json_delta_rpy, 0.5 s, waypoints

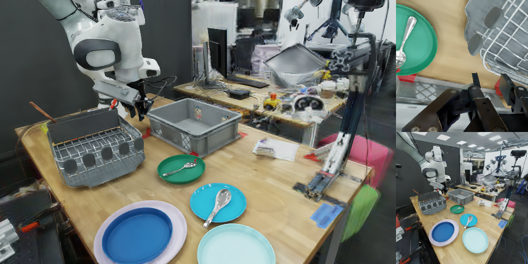R 511 249 232, 12 35 -93, -51 82 25, 32. Camera 238 -531 540, 50 75 -43, 81 -58 -5

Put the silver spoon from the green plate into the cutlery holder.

{"arm": {"position": {"x": 75.4, "y": -86.6, "z": -123.2}, "rotation": {"roll": -20.9, "pitch": 6.9, "yaw": -30.5}, "grip": 0.37}}
